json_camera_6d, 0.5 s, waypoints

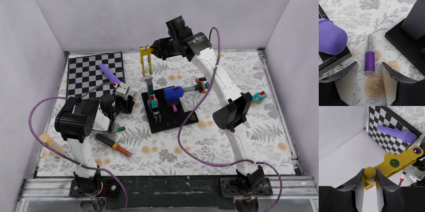R -20 -232 910, -42 -19 89, 18 94 28, 17. L -151 -28 1116, 41 -55 72, 90 35 -25, 44. Camera 963, -2 -51 -86
{"right": {"position": [-0.020, -0.232, 0.910], "rotation": [0.892, -0.276, 0.358, 0.179, 0.943, 0.280], "gripper": 0.017}, "left": {"position": [-0.151, -0.028, 1.116], "rotation": [0.119, -0.756, -0.644, 0.903, 0.352, -0.246], "gripper": 0.044}}

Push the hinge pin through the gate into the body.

{"right": {"position": [-0.020, -0.232, 0.909], "rotation": [0.891, -0.276, 0.359, 0.178, 0.942, 0.283], "gripper": 0.001}, "left": {"position": [-0.151, -0.028, 1.116], "rotation": [0.119, -0.756, -0.644, 0.904, 0.351, -0.246], "gripper": 0.004}}
